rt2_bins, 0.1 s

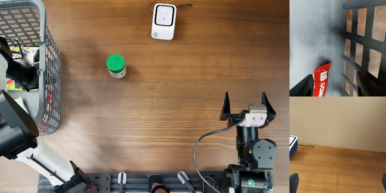R 244 -272 200, 100 -8 1, -8 -98 17, 101. L 342 377 92, 8 -30 -95, 6 -95 31, 46. Camera 30 29 904, 30 0 -95, -2 -100 -1

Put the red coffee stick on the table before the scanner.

0 128 128 128 128 128 128 0 118 129 125 132 129 125 141
